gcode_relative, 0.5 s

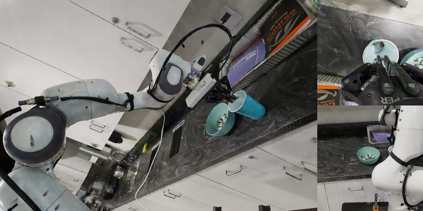R 587 -73 143, 0 0 -100, -26 97 0, 14. Camera 73 -539 541, 57 80 -21, 24 -40 -88

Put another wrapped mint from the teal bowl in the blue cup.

G91 G1 X2.4 Y0.2 Z-31.2 A0.0 B0.0 C0.0 S0.0
